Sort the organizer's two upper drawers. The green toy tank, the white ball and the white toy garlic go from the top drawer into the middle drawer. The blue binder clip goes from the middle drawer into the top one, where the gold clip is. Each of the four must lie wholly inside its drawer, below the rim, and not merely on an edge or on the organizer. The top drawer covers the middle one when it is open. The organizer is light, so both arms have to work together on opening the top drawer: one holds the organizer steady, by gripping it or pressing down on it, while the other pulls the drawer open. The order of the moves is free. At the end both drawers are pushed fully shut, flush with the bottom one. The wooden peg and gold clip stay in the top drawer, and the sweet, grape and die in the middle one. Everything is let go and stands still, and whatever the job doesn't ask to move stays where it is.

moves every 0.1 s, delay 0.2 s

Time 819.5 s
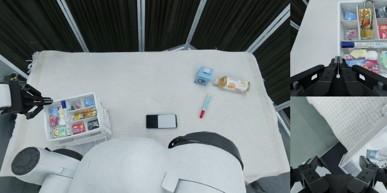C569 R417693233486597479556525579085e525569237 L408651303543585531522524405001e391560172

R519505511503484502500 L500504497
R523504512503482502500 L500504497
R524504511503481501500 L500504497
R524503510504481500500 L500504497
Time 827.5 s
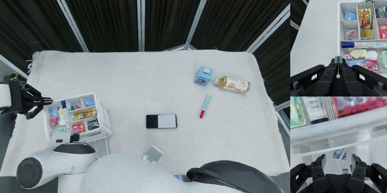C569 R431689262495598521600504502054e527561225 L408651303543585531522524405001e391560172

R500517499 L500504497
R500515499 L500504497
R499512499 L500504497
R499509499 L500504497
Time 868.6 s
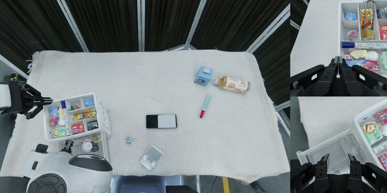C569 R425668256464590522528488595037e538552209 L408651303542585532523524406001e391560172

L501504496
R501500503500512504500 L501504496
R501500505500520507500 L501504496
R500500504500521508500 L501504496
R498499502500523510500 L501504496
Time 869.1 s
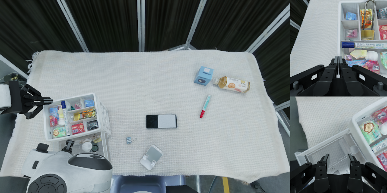C569 R426669258464590526537488592037e537552209 L408651303542585532523524406001e391560172

R497497500500518509500 L501504496
R496496501500521511500 L501504496
R496496501500517509500 L501504496
R496496503500523511500 L501504496
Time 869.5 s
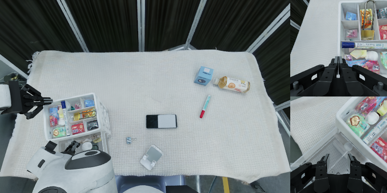C569 R427669260464587535558491581037e537552209 L408651303542585532523524406001e391560172

R496497504500528512500 L501504496
R496498506500534514500 L501504496
R495498506500536515500 L501504496
R495499505500537516495 L501504496
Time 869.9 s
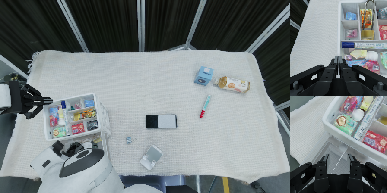C569 R428669262466582546579498562038e536552209 L408651303542585532523524406001e391560172

R495499505500537516495 L501504496
R495500502499525511495 L501504496
R494500499499513506500 L501504496
R495501497499504503500 L501504496
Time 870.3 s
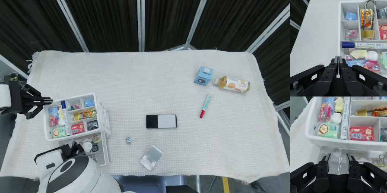C569 R428669265474576559595511528033e534553209 L408651303542585532523524406001e391560172

R497501497 L501504496
R497501496 L501504496
R497501495 L501504496
R497500495 L501504496
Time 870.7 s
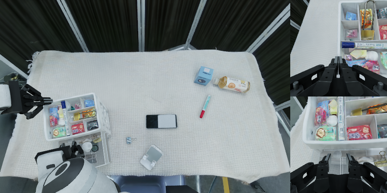C569 R428669266474576560596513524032e533553210 L408651303542585532523524406001e391560172

R497500496 L501504496
R498500498 L501504496
L501504496
L501504496
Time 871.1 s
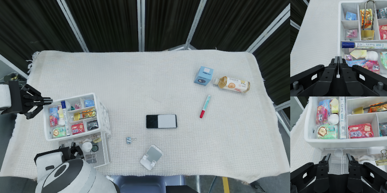C569 R427669264474576559596514525032e533553210 L408651303542585532523524406001e391560172

L501504496
L501504496
L501504496
L501504496
R499505503 L501504496
R497510507 L501504496
R495515511 L501504496
R494519514 L501504496
R493518513 L501504496
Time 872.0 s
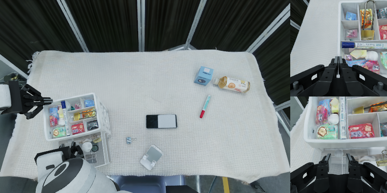C569 R427670265474576559596514525032e533554211 L408651303542585532523524406001e391560172

R493516512 L501504496
R493512509 L501504496
R494509508 L501504496
R496504505 L501504496
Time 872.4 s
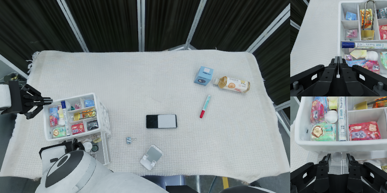C569 R425676269474577558596514525032e530557218 L408651303542585532523524406001e391560172

R497500503 L501504496
R498498502 L501504496
R499498501 L501504496
R499498501 L501504496
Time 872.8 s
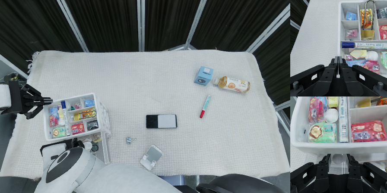C569 R424677270474577558596514525032e529558220 L408651303542585532523524406001e391560172

R500498501 L501504496
R500498501 L501504496
L501504496
L501504496
L501504496
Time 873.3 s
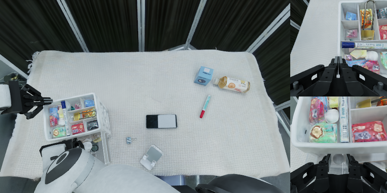C569 R424677270474577559596514525032e529558220 L408651303542585532523524406001e391560172

L501504496
L501504496
L501504496
R500500500500500500468 L501504496
R500500500500500500468 L501504496
R500500500500500500470 L501504496
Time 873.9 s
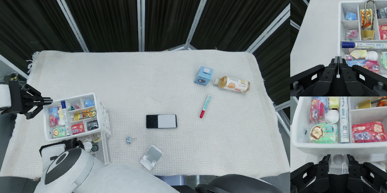C569 R424677271474576559596514524031e529558220 L408651303542585532523524406001e391560172

R501500500499500500478 L501504496
R501500499499500500478 L501504496
R501500499499500500478 L501504496
R501500499 L501504496
R501500499 L501504496
R501500499 L501504496
R501500499 L501504496
R503495494496500499490 L501504496
R505489488492500498490 L501504496
R507483483490500497490 L501504496
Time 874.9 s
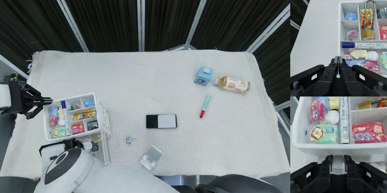C569 R424677270474577559596514524022e529558220 L408651303542585532523524406001e391560172

R509478481490499497490 L501504496
R511477486489499496490 L501504496
R512479491487498495490 L501504496
R512482496486498495490 L501504496
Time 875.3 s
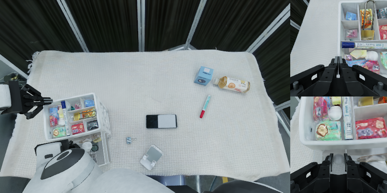C569 R423673265476585548597515520022e531556218 L408651303542585532523524406001e391560172

R511484498485498495490 L501504496
R510483497480498494490 L501504496
R509479496475498493490 L501504496
R509475489473498490490 L501504496
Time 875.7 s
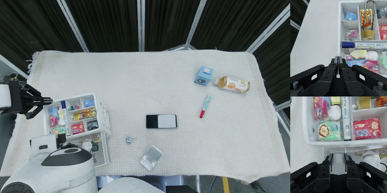C569 R425669264480593531597515518022e534554214 L408651303542585532523524406001e391560172

R509472483473497488490 L501504496
R513479465482496485490 L501504496
R515488449489495484490 L501504496
R517496442496494484490 L501504496
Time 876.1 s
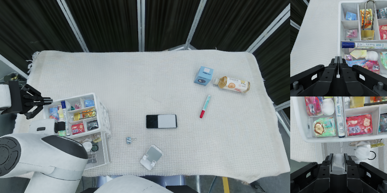C569 R429663261489599508598509515022e536554214 L408651303542585532523524406001e391560172

R519499441499494484490 L501504496
R519498452502496487490 L501504496
R519497463504498489490 L501504496
R519498472504499490490 L501504496
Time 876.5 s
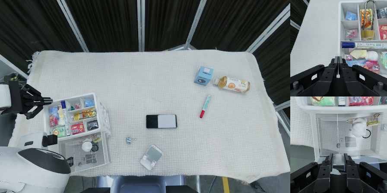C569 R432661244505600501598495521022e535553211 L408651303542585532523524406001e391560172

R519500477504499491490 L501504496
R517506482503499492490 L501504496
R515511486503499494490 L501504496
R513519492503500495490 L501504496
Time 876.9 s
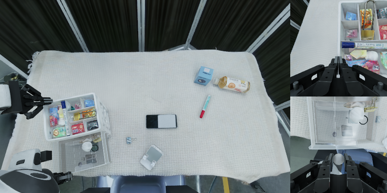C569 R434661236512599502597488522022e534552208 L408651303542585532523524406001e391560172

R510525497503500496490 L501504496
R507529500503500497490 L501504496
R503532500 L501504496
R500530502 L501504496
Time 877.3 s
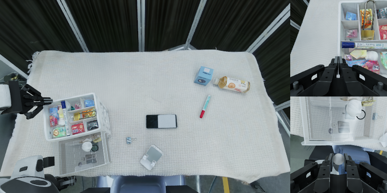C569 R437664234516599505596483522022e534553208 L408651303542585532523524406001e391560172

R498528505 L501504496
R496520511 L501504496
R495514516 L501504496
R490508529502499503490 L501504496
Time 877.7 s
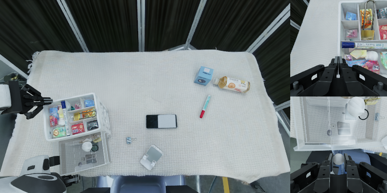C569 R438672236517598505596482522022e532555214 L408651303542585532523524406001e391560172

R486504540505499506490 L501504496
R483503549507499508490 L501504496
R482502554509498509490 L501504496
R483502548507498508490 L501504496
